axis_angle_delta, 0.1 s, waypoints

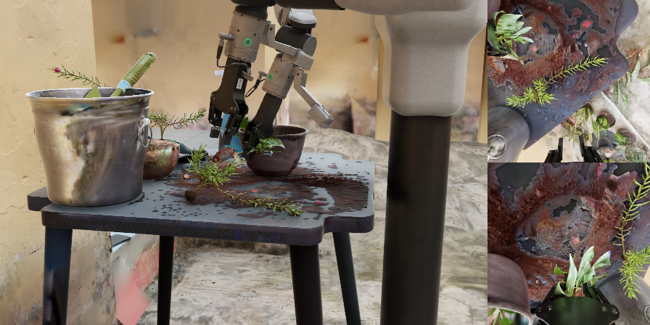R 365 51 81, 40 8 -92, 40 89 24, 21. L 393 288 160, 25 -6 -97, -62 75 -21, 27. Camera 244 1334 323, 10 -97 -20, -99 -10 0

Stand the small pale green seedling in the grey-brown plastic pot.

right position: -0.1 -0.7 10.3; rotation: 0.48 0.84 -0.25 6.3; gripper: 1.9
left position: -0.1 0.0 0.0; rotation: -0.58 -0.62 0.53 0.8
